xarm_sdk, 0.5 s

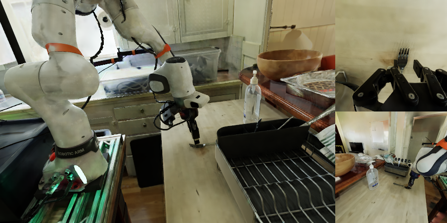R 418 108 44, 16 0 -99, 0 100 0, 36. Camera 280 -550 503, 5 90 -43, 99 -10 -11
arm.set_servo_cartesian([417.9, 108.5, 43.6, -179.8, 9.0, 179.9])
arm.set_gripper_position(358)

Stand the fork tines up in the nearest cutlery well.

arm.set_servo_cartesian([416.2, 108.5, 21.3, -179.9, 8.9, 179.7])
